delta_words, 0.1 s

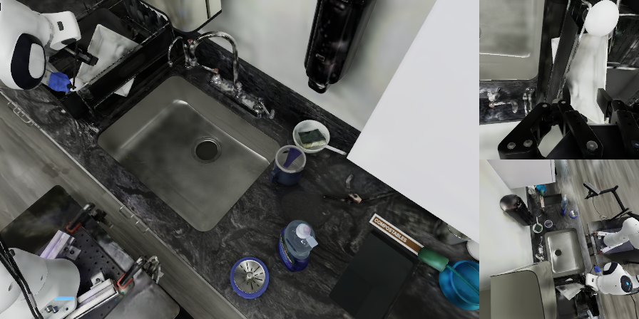R -454 699 710, 10 86 51, -86 -18 48, 43. Camera 955, -2 88 47, 100 2 0

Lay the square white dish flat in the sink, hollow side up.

R left 10 down 1 away 14 tipaway 1 ccw 2 tipright 1 close 1
